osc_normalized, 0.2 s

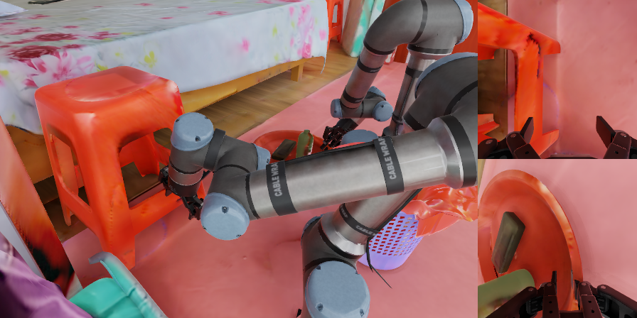R 121 -547 27, 51 30 -81, -70 -40 -59, 24. L 415 183 203, 33 -23 -92, -88 27 -38, 87. Camera 49 693 761, 30 -77 -56, -93 -37 0

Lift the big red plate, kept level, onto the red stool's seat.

[0.000, 0.000, 0.000, 0.000, 0.000, 0.000, 0.48, 0.000, 0.000, 0.000, 0.000, 0.000, 0.000, -0.98]
